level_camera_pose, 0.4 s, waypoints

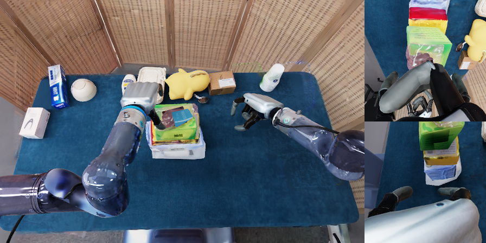R 176 581 247, -60 77 -22, -8 21 97, 43, tips 1 91 123, -5 128 145, -20 74 102, -28 70 78, -43 71 65. L -60 517 252, 50 87 3, -11 3 99, 94, tips 6 69 139, 14 155 144, 28 80 100, 37 74 77, 49 74 66. Camera 854, 1 92 39, 100 -1 0
R544645312440577478492521597043t500500500i500500500m500500500r500500500l500500500 L485629313550587503489503599094t500500500i500500500m500500500r500500500l500500500

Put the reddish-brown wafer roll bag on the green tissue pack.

R544645312440577478492521597042 L466626312550587503488503599101
